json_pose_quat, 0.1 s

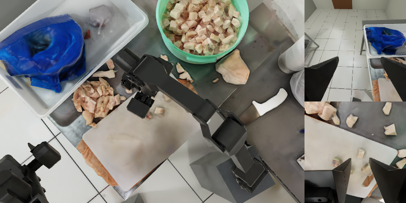R 374 -89 120, -4 -1 -100, 52 -85 -1, 36. L 348 307 340, 74 17 -65, 23 -97 0, 86. Camera 180 15 1226, 15 -8 -99, -48 -88 0
{"right": {"position": [0.374, -0.089, 0.120], "rotation": [0.001, -0.962, -0.272, 0.021], "gripper": 0.036}, "left": {"position": [0.348, 0.307, 0.340], "rotation": [0.046, -0.903, -0.105, -0.415], "gripper": 0.086}}

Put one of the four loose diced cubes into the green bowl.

{"right": {"position": [0.373, -0.089, 0.120], "rotation": [0.003, -0.970, -0.243, 0.023], "gripper": 0.037}}
